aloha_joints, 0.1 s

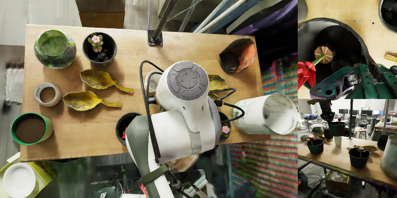R joints 10 -4 -3 -120 -13 117 10, 537 25 234, 4 -18 -98, -3 98 -18, 4. Camera 444 211 842, 16 -21 -97, -2 -98 21
[0.176, -0.072, -0.051, -2.096, -0.222, 2.041, 0.181, 0.04]

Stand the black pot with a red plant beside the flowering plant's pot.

[0.192, 0.070, -0.035, -1.873, -0.189, 1.954, 0.025, 0.00]
